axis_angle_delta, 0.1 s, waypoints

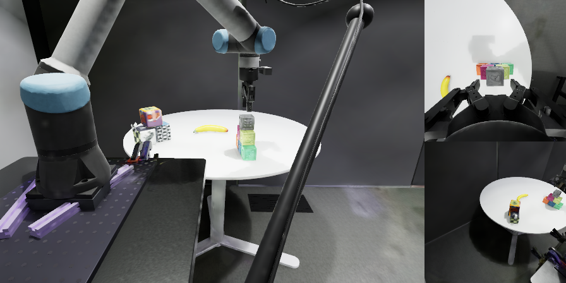R 505 -448 199, 0 0 -100, -100 -9 0, 76. Camera -507 -319 436, 93 1 -36, 1 -100 0

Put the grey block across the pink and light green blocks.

done
